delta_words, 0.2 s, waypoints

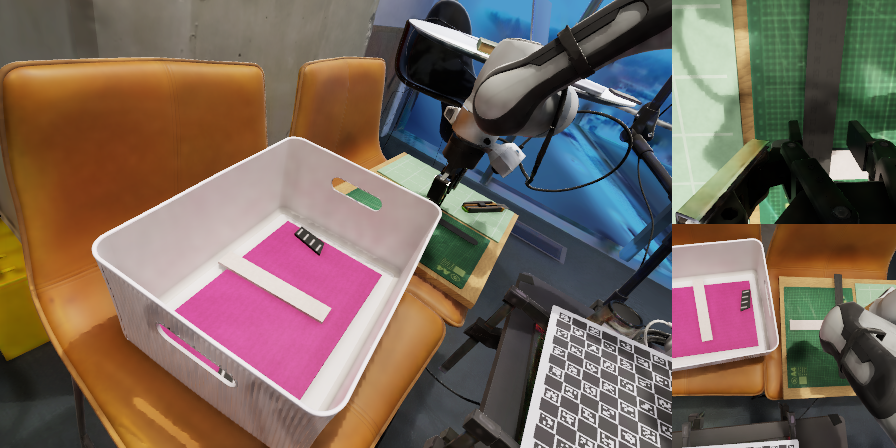R 336 383 651, -1 100 -2, -59 -2 -81, 41. Camera 440, 17 60 79, 96 -27 0

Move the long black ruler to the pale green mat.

R left 2 up 1 away 4 tipaway 0 open 1
